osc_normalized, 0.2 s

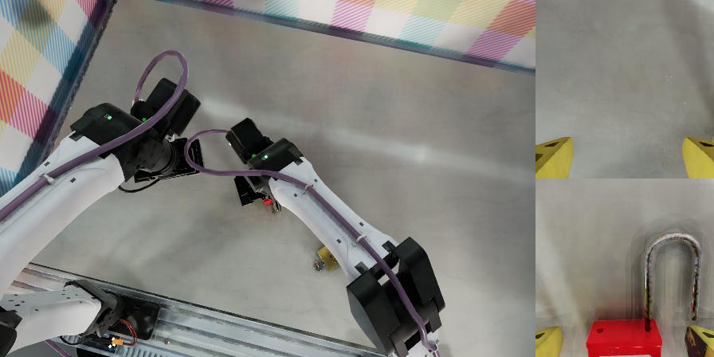R 323 55 15, 11 6 -99, 51 -86 1, 75. L 296 234 125, 18 10 -98, 42 -91 -1, 67. Camera 142 16 748, 26 6 -96, 23 -97 1

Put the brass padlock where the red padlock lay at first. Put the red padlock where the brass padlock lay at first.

[0.004, 0.005, 0.126, 0.003, 0.000, -0.005, -0.63, 0.000, 0.000, 0.000, 0.000, 0.000, 0.000, -0.45]
